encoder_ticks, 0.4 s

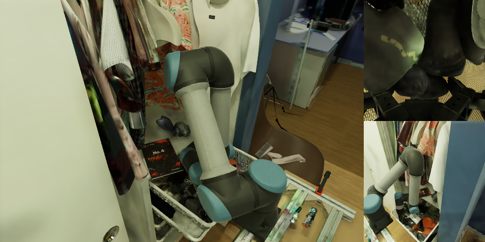R joints -209 -39 139 -3 -255 163, 155 -6 -149, -23 -17 -96, -17 -96 21, 85. Camera -105 535 846, 49 -60 -63, -77 -64 0
-333,1603,3625,2016,-855,3900,85

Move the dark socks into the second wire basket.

-328,1600,3620,2027,-855,3907,80
